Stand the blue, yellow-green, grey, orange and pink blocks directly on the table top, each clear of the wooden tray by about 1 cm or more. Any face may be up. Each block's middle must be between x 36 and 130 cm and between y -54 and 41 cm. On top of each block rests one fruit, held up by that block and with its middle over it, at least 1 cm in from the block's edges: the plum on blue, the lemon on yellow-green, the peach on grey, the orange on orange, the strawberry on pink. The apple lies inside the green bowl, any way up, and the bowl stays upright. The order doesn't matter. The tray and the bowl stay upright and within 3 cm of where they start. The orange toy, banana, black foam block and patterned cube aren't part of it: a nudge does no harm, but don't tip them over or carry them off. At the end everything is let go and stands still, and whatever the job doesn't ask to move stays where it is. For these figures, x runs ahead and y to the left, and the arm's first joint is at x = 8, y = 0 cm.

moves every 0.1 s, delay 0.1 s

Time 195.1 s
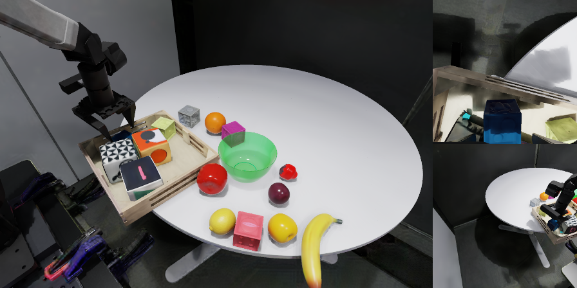C541 R432605378487598515556494583075

R498519501495503501500
R499518503496502501500
R499516504497502501500
R500515505497502500500
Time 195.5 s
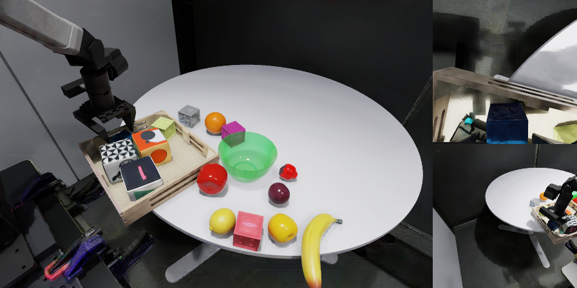C541 R432608377486598512557498582075

R500515507497501500500
R500513508
R501510508
R502506509
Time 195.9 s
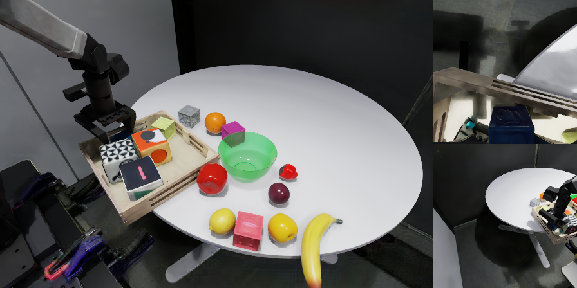C541 R431611376485598509556501583075

R503505510
R503505510
R503505510
R502504508
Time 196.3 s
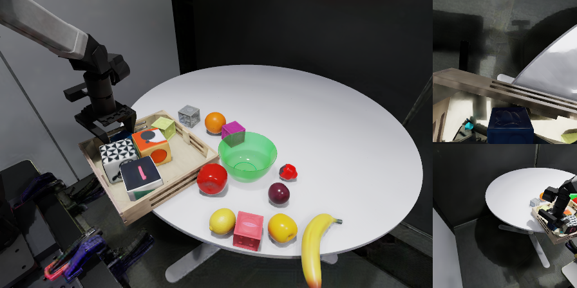C541 R431611378485598509556501583075

R501503504
R501502501
hold
hold
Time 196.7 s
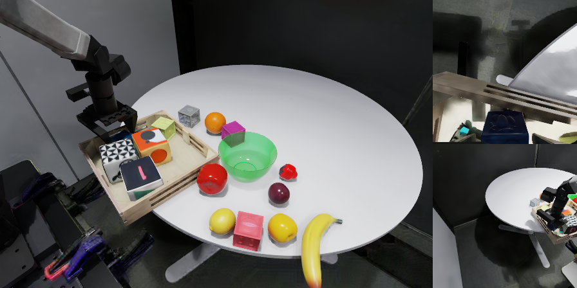C541 R431612379485598509557501582075

hold
R501500500500500500495
R500500500500500500495
R500500500500500500489
R500500500500500500489
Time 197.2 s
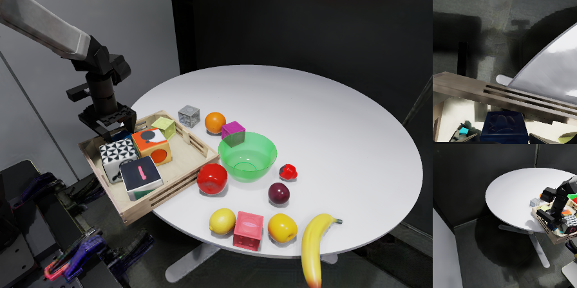C541 R431612379485598509557501582065

R500500500500500500489
R500500499500500500489
R500500499500500500489
R500500500500500500489
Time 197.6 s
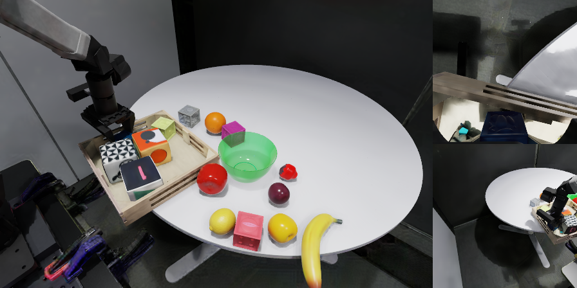C541 R431612379485598509557501582051

R500500500500500500489
R500500500500500500495
R500500500500500500489
R500500500500500500495
